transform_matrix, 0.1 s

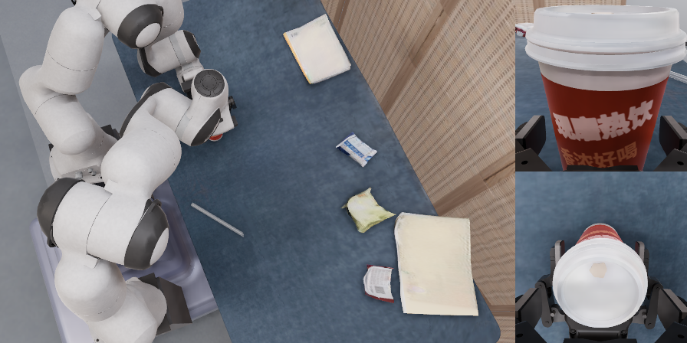R 366 189 144, -1 21 -98, -100 -6 0, 85. L 367 185 44, 6 -98 -18, -100 -6 1, 85. Camera 297 -395 1414, 10 28 -95, 94 -34 0
right matrix: 0.061 -0.998 -0.014 0.366 -0.976 -0.063 0.208 0.189 -0.208 0.001 -0.978 0.144; gripper: 0.085
left matrix: 0.026 -0.998 0.057 0.367 -0.184 -0.061 -0.981 0.185 0.983 0.014 -0.185 0.044; gripper: 0.085

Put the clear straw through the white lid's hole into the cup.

right matrix: 0.106 -0.994 -0.002 0.354 -0.983 -0.105 0.148 0.162 -0.147 -0.014 -0.989 0.163
left matrix: 0.024 -0.998 0.057 0.364 -0.200 -0.061 -0.978 0.217 0.980 0.012 -0.201 0.053
